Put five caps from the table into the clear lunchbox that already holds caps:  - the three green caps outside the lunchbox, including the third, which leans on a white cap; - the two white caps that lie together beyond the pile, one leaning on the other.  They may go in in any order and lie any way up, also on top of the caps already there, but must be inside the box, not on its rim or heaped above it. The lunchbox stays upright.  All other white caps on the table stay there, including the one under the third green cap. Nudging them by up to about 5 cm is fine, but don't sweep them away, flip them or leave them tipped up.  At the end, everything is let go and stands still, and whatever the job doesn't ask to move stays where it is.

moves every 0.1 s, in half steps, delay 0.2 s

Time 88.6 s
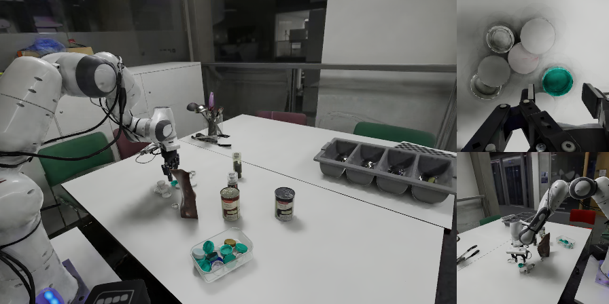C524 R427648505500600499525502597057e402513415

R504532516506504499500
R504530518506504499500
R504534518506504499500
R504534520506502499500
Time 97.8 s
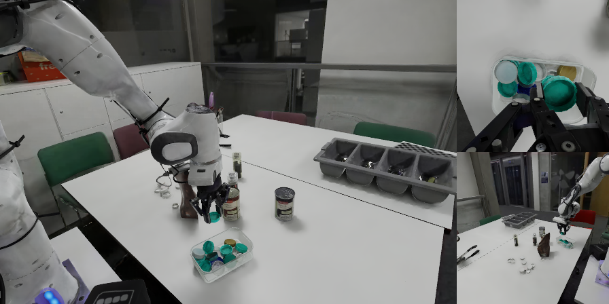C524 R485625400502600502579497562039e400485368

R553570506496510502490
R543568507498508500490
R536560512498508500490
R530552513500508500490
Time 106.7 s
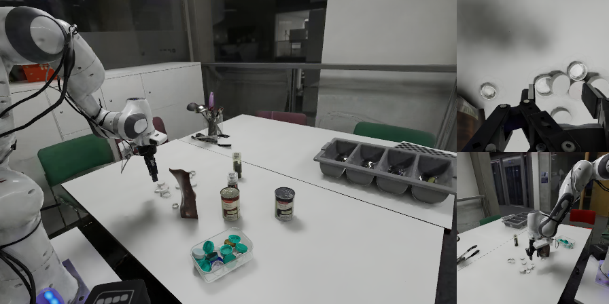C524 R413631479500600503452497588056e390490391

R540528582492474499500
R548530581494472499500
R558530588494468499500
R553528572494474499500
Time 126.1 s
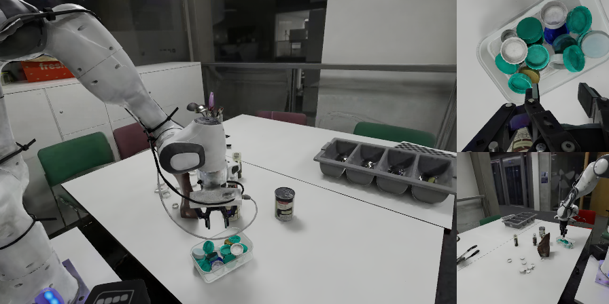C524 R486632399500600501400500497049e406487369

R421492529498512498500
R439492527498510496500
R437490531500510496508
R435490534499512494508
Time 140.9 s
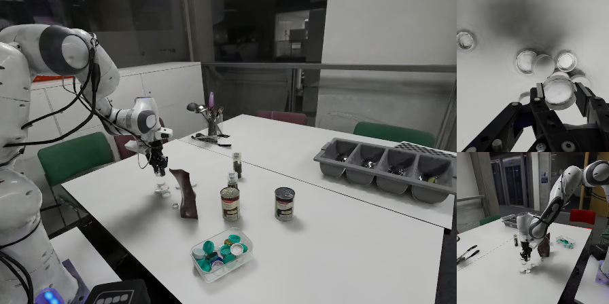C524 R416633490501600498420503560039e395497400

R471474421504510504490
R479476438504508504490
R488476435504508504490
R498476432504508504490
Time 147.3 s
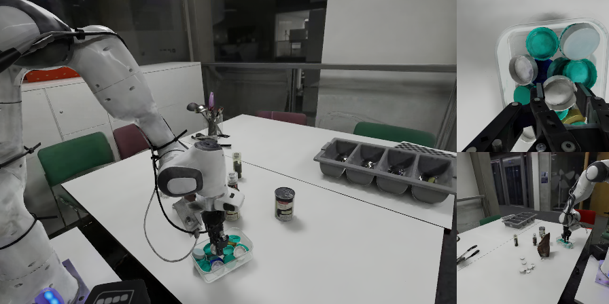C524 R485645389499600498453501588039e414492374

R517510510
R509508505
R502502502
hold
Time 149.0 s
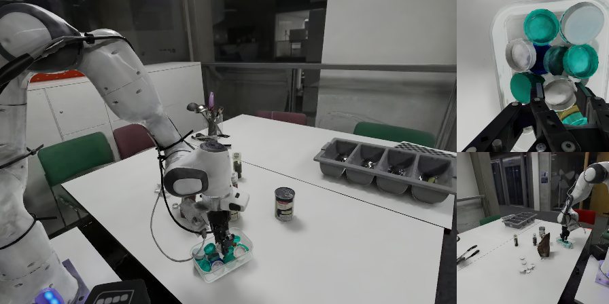C524 R489647392499600500452500588039e417494375

hold
hold
hold
R500500500500500500514
R500500500500500500510
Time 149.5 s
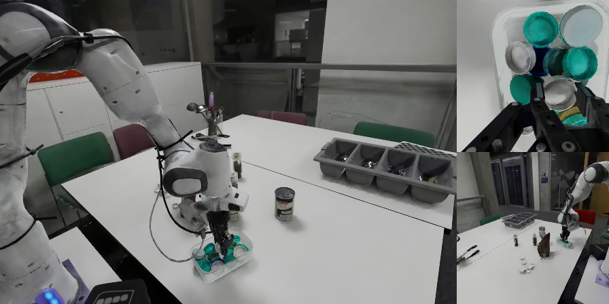C524 R488647392499600500452500588039e417494375

R500500500500500500510
hold
hold
hold
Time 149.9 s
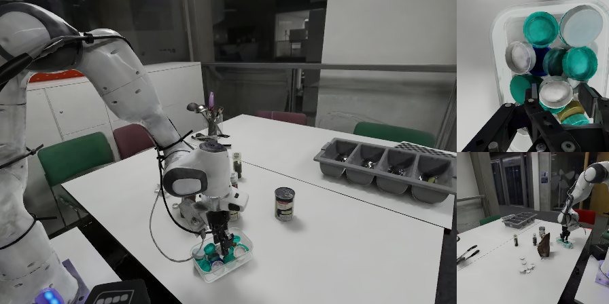C524 R488647392499600500452500588049e416494375

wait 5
R500470500
R500442500
R500402498
R494372497
R490368497498500502539
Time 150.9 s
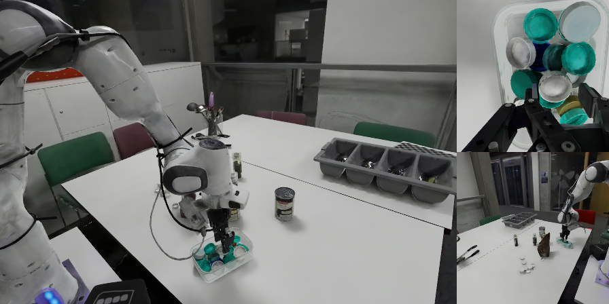C524 R489643392500600501452499588049e414492374

R486374498498502502539
R481418496496502502536
R483456494494504503527
R485488492494504503517
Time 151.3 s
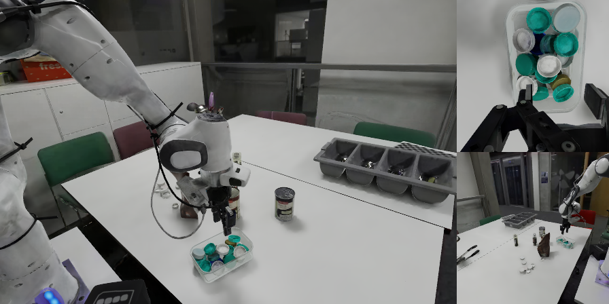C524 R490625392501600502451498587066e404486367

R489504493492502503508
R493506493492502503500
R495504494494502503500
R498502496
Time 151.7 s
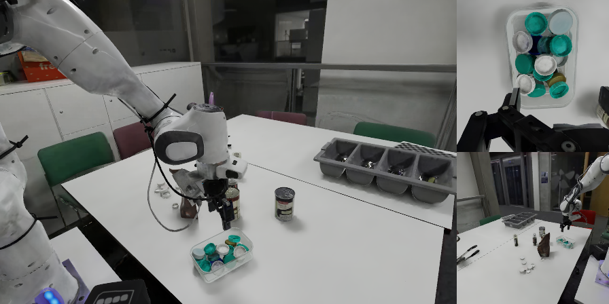C524 R489621392501600503451498587088e399484365

hold
hold
R504500500
R504500502
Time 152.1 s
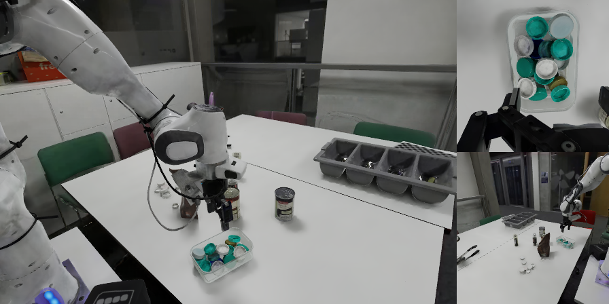C524 R488622392500600500452500588088e399484365

R504500502
R504500502
R504500502
R504502502
R504502502
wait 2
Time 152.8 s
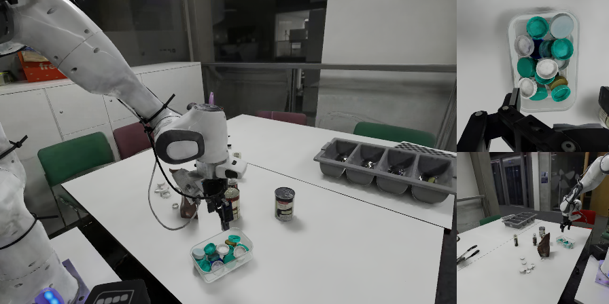C524 R488621392500600500452500588088e399484365

hold
hold
hold
hold
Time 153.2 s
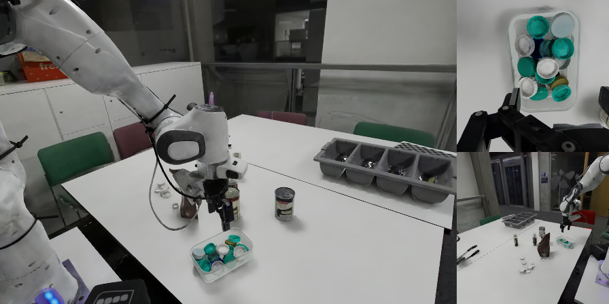C524 R488622392500600500452500588088e400484365

hold
hold
hold
hold
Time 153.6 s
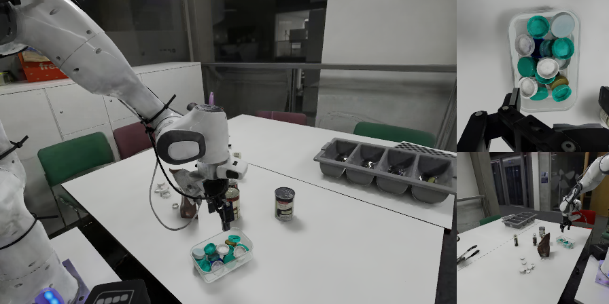C524 R488622392500600500452500588088e400484365

hold
hold
hold
hold
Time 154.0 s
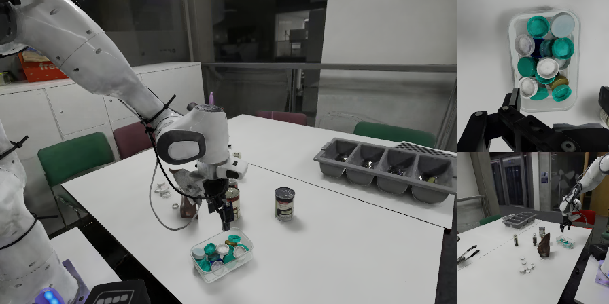C524 R488622392500600500452500588088e400484365

hold
hold
hold
hold
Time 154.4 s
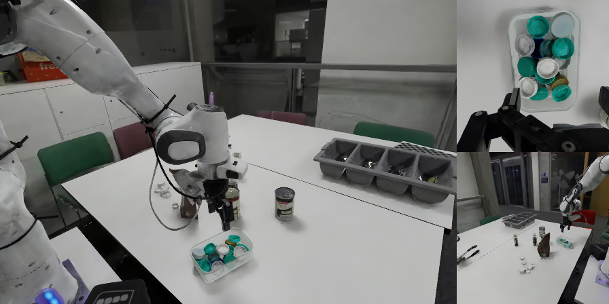C524 R488622392500600500452500588088e400484365

done
